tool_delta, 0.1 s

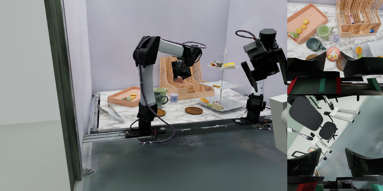R 449 181 699, -40 34 -85, -73 45 52, 88. L 215 276 1215, -17 49 85, 97 -7 23, 51. Camera 478, 0 30 95, 100 0 0

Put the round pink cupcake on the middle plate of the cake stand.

R500500500 L486568440477502516486
